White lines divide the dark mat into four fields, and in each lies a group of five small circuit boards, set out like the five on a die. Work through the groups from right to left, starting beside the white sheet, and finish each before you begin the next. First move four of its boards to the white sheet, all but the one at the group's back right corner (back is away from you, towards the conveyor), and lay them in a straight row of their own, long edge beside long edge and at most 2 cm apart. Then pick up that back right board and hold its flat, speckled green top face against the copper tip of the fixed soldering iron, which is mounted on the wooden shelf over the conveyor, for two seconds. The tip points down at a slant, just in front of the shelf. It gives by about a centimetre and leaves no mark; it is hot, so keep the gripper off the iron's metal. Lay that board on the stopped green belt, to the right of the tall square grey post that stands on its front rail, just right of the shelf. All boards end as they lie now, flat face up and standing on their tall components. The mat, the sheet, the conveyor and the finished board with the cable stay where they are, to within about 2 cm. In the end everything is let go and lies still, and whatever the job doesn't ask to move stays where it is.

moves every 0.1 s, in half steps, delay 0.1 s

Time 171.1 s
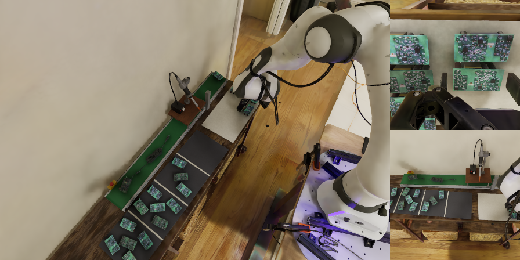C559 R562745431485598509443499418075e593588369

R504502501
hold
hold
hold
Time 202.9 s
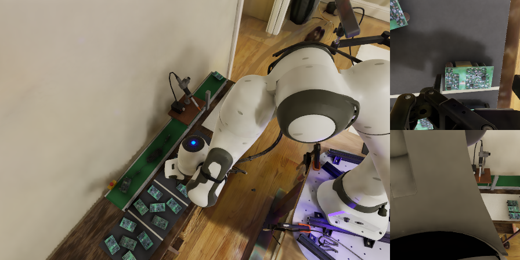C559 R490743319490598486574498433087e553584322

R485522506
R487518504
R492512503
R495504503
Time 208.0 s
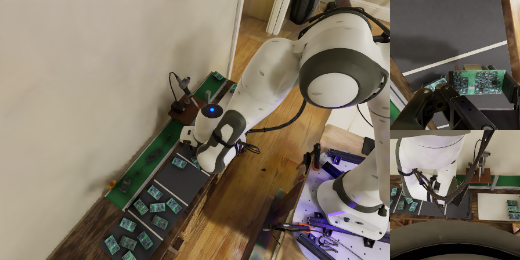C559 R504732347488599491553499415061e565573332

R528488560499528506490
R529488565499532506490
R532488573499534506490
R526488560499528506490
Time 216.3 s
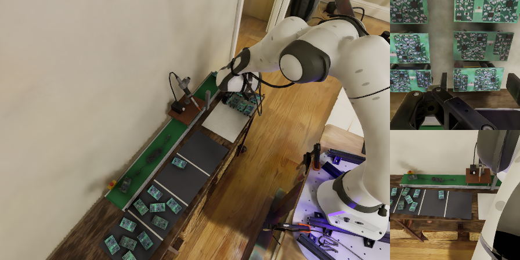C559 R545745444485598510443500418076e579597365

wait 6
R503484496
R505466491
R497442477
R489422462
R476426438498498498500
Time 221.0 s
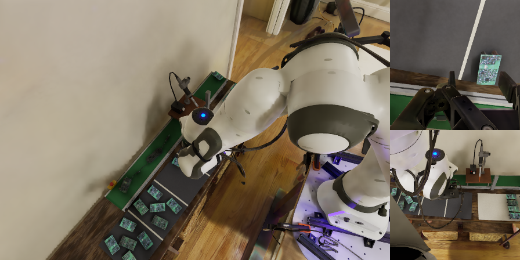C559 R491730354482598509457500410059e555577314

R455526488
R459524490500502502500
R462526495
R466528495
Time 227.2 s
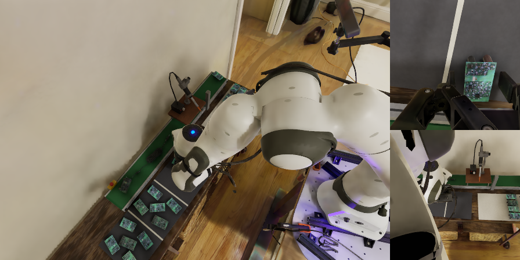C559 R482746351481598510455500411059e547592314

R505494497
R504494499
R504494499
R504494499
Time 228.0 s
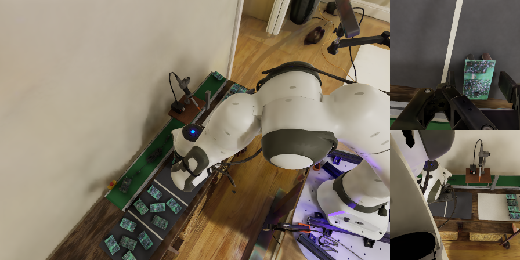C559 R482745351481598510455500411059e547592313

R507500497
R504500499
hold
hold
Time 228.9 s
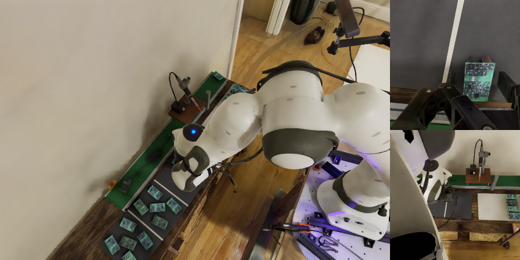C559 R483745350481598509455500411048e548591313

R498500502500500500460
R500500502500500500469
R500500502500500500469
R500500502500500500469
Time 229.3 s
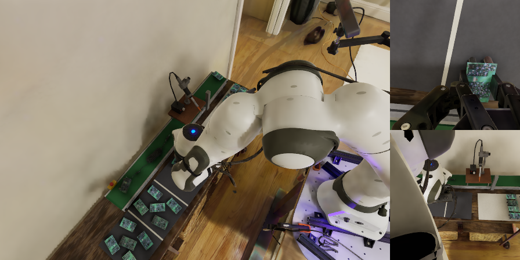C559 R483745350481598509455500411031e548591313

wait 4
R504480501
R508458497
R512432502
R515410506
R533414525500502498490
R549426541500506498490
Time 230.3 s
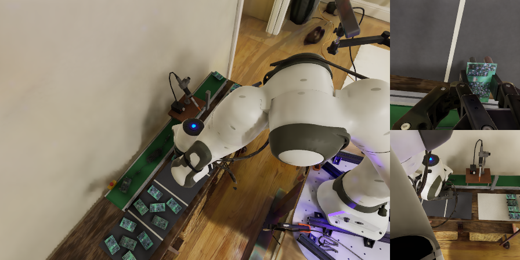C559 R483737352481598509455499411031e550585313

R558448549500508498490
R567468556500508498490
R568480562500510500490
R565484566500510500490
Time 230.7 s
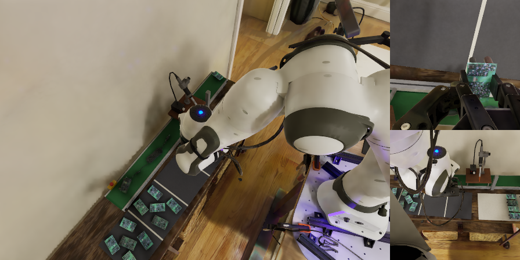C559 R491729360482598510451500413031e555577315

R563484568500510502490
R559482567499512504490
R556482562499512504490
R554480564501512504490
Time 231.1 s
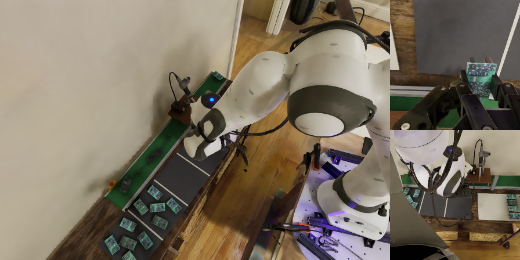C559 R501728371485598511445501416031e559575321

R551480566501512504490
R549480566501512504490
R547482569501510504490
R543482569501506504490
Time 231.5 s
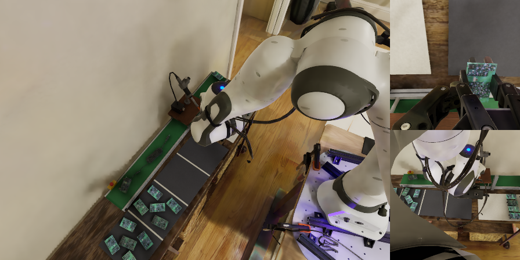C559 R510726382485598512440501420031e563573328

R536484562501504504490
R521486553
R508488546
R497490536
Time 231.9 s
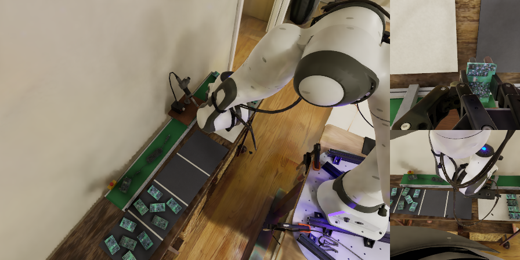C559 R518724393486598513438501422031e566572333

R488492529
R478494525
R474496525
R472498526
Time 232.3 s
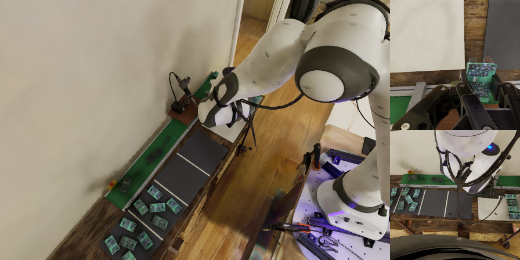C559 R518723396485598513437500422031e567571334

R474500529
R474502529
R474504529
R474508525
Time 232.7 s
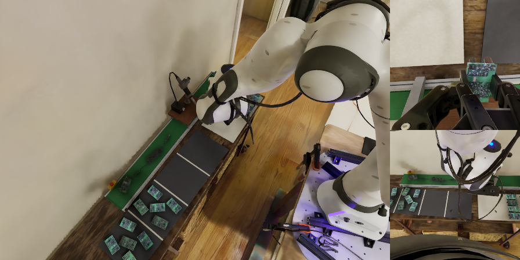C559 R516722397484598512437499422031e567571334

R479510521
R481512520
R485514518
R486514516
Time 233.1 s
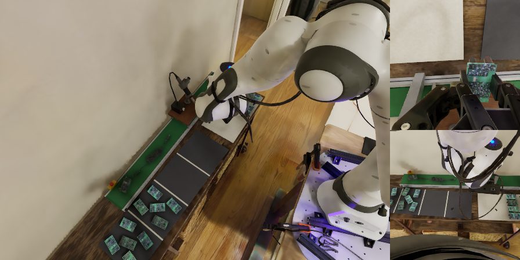C559 R515721398483598512438499422031e567572334

R486516516
R486516516
R488514514
R490512511
R495508505
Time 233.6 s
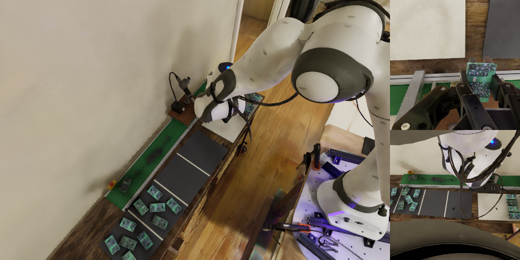C559 R514723400484598512439500421031e566573335

R498502502
hold
R500494498
R500494498
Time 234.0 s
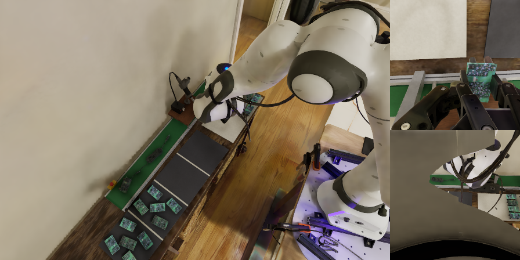C559 R513724401484598513438500421031e565574336

R500494498
R502494498
R502494498
R502494498
R502494498
R502494498
R502494498
R502496498
R503498496
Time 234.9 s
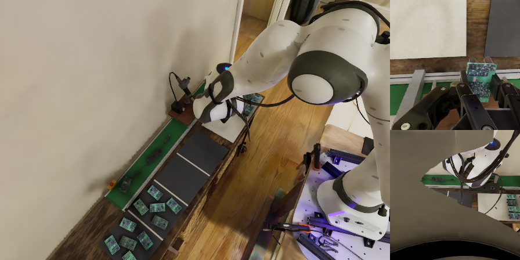C559 R513723401484598513438500422031e565574335

R505498497
R505500497
R505500497
R505500497
R502500498
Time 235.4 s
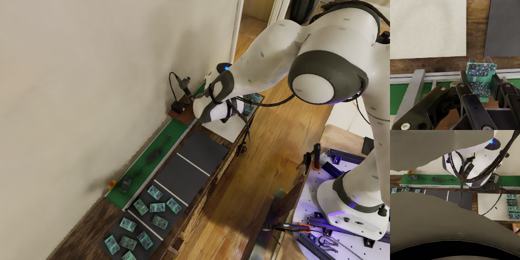C559 R513723401484598513438500422031e566574335

R502498498
hold
hold
hold
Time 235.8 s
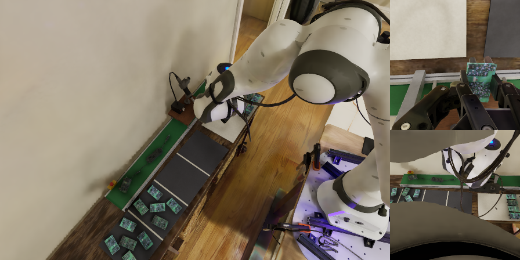C559 R513723400484598513438500422031e566574335

R496494501
R493488503
R491484505
R491482505
R491484505
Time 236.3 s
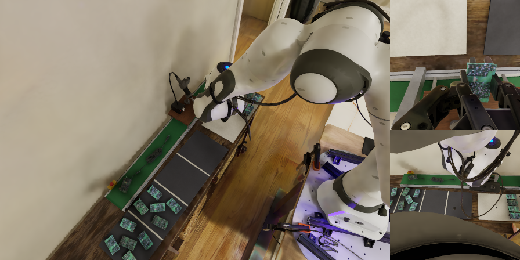C559 R513721401483598514438501421031e566573335

R492486503
R494488501
R494490501
R494490501
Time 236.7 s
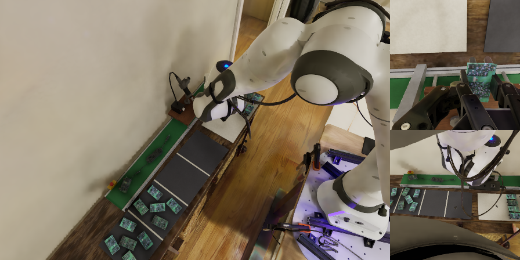C559 R512720401484598514438501421031e566572334

R494492501
R494492501
R493492503
R493494503
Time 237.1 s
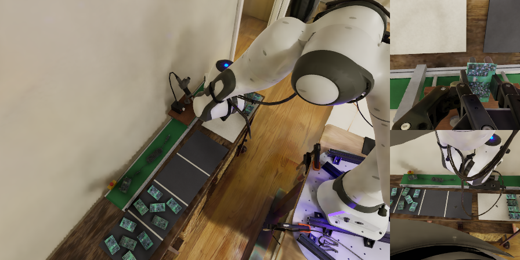C559 R512720401484598513438500421031e566572333

R493498503
R493500503
R493502503
R493502503
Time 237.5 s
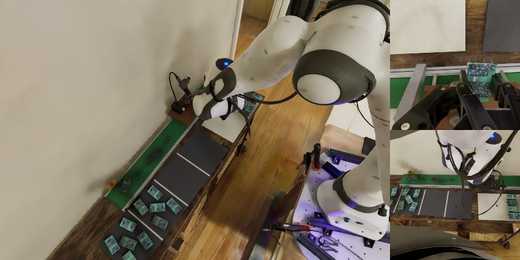C559 R512719401484598513438500422031e566572333

R495502503
R495502503
R497502504
R498504502
R500504502
R500504502
R500504502
R500504502
R500504502
R500504502
R500504502
R500504502
hold
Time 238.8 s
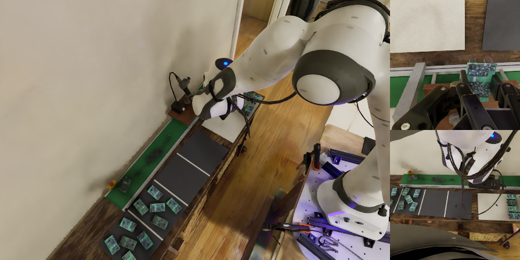C559 R512719401484598513438500421031e566572333

hold
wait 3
R513510492
R527522484
R549526497
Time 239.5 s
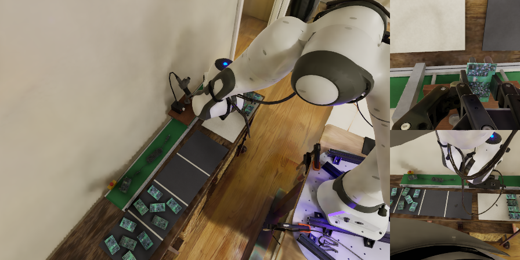C559 R512720401484598513438500421031e566572334

R571526512
R588516535
R595508546498502502490
R594502550
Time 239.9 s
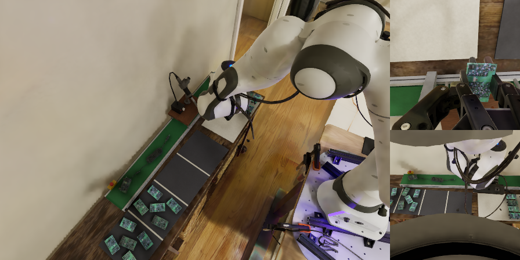C559 R519723405485598514437501422031e568573338

R568500530
R561498529498502502490
R554496532
R557494540498502502490
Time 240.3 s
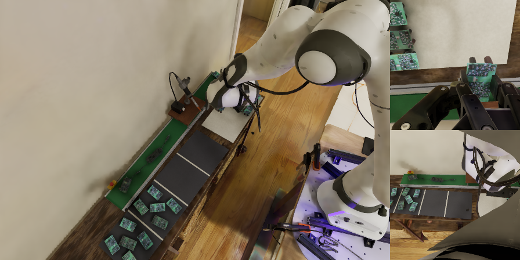C559 R531723416485598515435502424031e574573345

R546494533
R540494546495502503490
R532496557495502503490
R530498571493502503490
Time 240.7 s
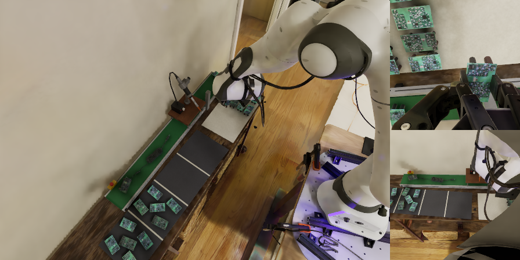C559 R537722423485598516433502426031e576573348

R524502558
R513508562
R500512569496498499490
R493514580496500497490
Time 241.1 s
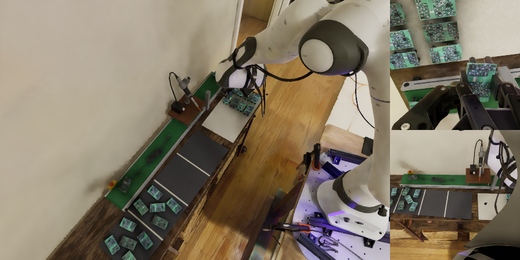C559 R540720435484598515431500428031e578576352

R493516564
R481518566
R470518567496504499490
R459516575
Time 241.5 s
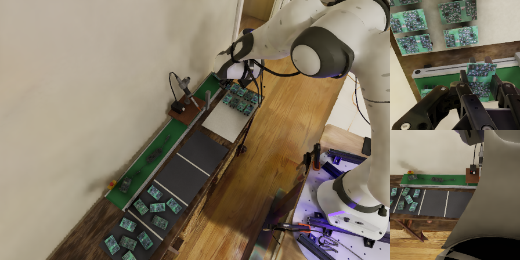C559 R538719446485598516430500428031e577581355

R465516564
R462520565498504498490
R460526567
R455528572
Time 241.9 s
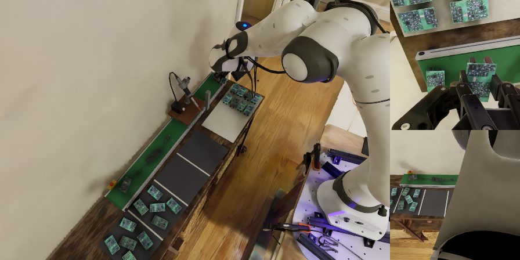C559 R532719455484597516429500430031e575588357

R463528559496502497490
R473544549
R483556538
R488560531
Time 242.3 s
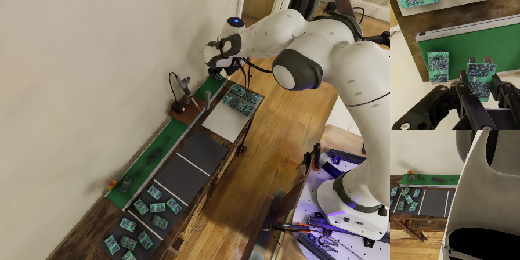C559 R526721463485598516428500431031e573597360

R495560522
R502554514
R507542509
R510534503
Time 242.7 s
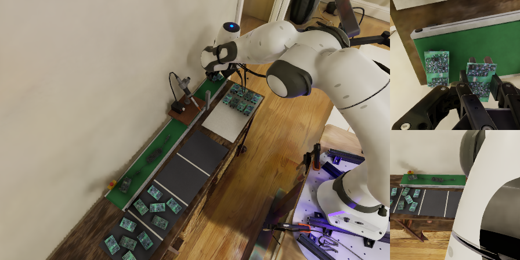C559 R524728466485598516428501430032e573606362

R508528501
R508522501
R508522499
R508522499
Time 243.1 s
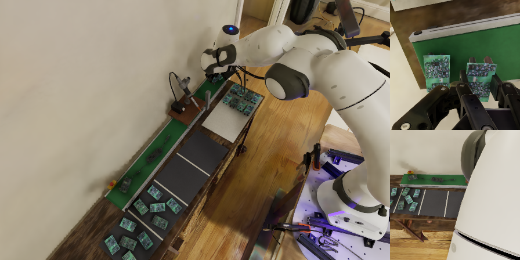C559 R525731466486598516428501430032e573608363

R510524497
R511524495
R511520495
R508516497
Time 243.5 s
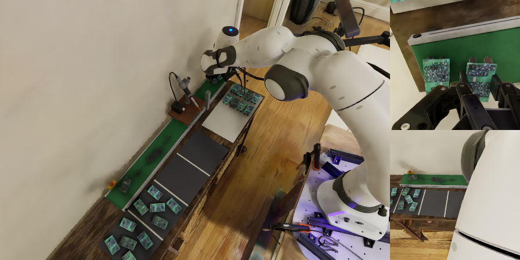C559 R525733466486598516428501430032e573609363

R508514499
R508512499
R508512499
R506512499
R502508500
